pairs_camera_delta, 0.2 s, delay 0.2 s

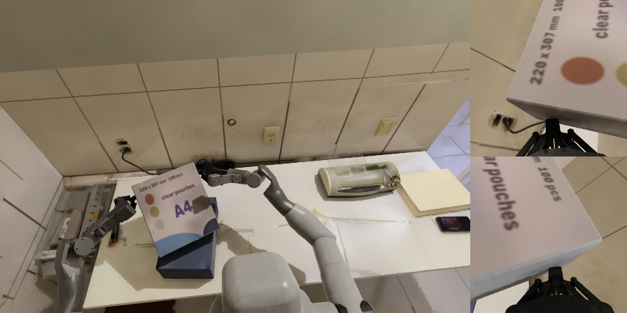R -157 66 1037, -94 -8 34, 3 -99 -16, 0. L -395 161 961, 36 -49 80, 57 79 22, 0. Camera 1129, -3 -66 -75

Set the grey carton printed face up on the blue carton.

R: position x=-20 y=+6 z=+6 rotation rx=+0.0 ry=+0.0 rz=-0.2 | L: position x=+8 y=-5 z=+19 rotation rx=+0.5 ry=-0.7 rz=+1.0
